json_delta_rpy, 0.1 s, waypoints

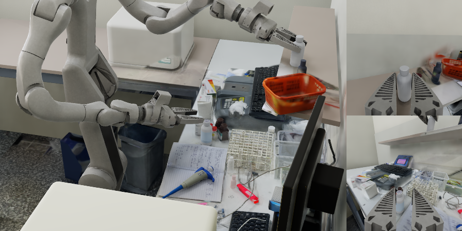R 203 19 159, 77 57 -28, 59 -81 1, 54. L 560 67 481, 91 -30 -27, -31 -95 0, 51. Base. Camera 523 -1713 1256, -20 83 -53, 97 23 0

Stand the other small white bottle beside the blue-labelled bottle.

{"right": {"position": {"x": -3.4, "y": -24.3, "z": 16.7}, "rotation": {"roll": -0.3, "pitch": 0.6, "yaw": -2.4}, "grip": 0.50}, "left": {"position": {"x": -0.3, "y": -0.4, "z": -0.6}, "rotation": {"roll": 0.1, "pitch": 0.6, "yaw": -0.2}, "grip": 0.35}, "base": {"forward": -1.1, "left": -0.5, "turn_left": 0.0}}
